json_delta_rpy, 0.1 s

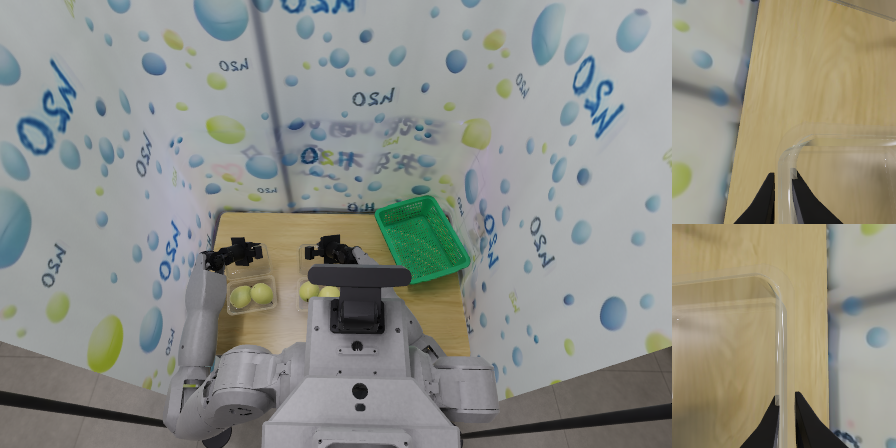R 530 117 147, 52 55 -65, 77 3 64, 9. L 522 346 148, 60 -53 -60, -76 -15 -64, 9. Camera -115 30 1343, 53 2 -85, 3 -100 -1

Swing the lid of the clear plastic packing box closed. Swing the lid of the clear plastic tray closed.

{"right": {"position": {"x": 1.3, "y": -0.6, "z": -0.7}, "rotation": {"roll": -0.1, "pitch": 0.2, "yaw": 0.1}, "grip": 0.04}, "left": {"position": {"x": 1.3, "y": 0.7, "z": -0.5}, "rotation": {"roll": 0.0, "pitch": 0.3, "yaw": -0.1}, "grip": 0.05}}
